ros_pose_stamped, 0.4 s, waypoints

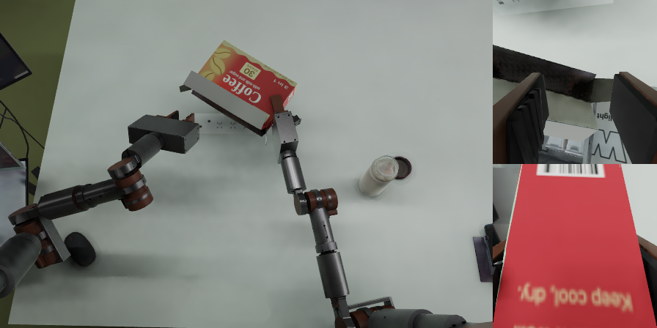R 642 -109 183, 98 21 1, 2 -1 -100, 42. L 579 132 220, 72 -30 -63, 25 95 -17, 37. Camera 79 -39 1191, 36 1 -93, 1 -100 0
right_pose: {position: {x: 0.6419, y: -0.1086, z: 0.1829}, orientation: {x: -0.547, y: 0.439, z: -0.452, w: 0.551}}
right_gripper: {position: 0.0422}
left_pose: {position: {x: 0.5790, y: 0.1322, z: 0.2199}, orientation: {x: 0.080, y: 0.898, z: -0.129, w: 0.413}}
left_gripper: {position: 0.0367}

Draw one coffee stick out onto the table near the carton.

right_pose: {position: {x: 0.6416, y: -0.1087, z: 0.1828}, orientation: {x: -0.547, y: 0.439, z: -0.452, w: 0.551}}
right_gripper: {position: 0.0404}
left_pose: {position: {x: 0.5166, y: -0.0045, z: 0.1748}, orientation: {x: 0.240, y: 0.867, z: -0.125, w: 0.418}}
left_gripper: {position: 0.0362}
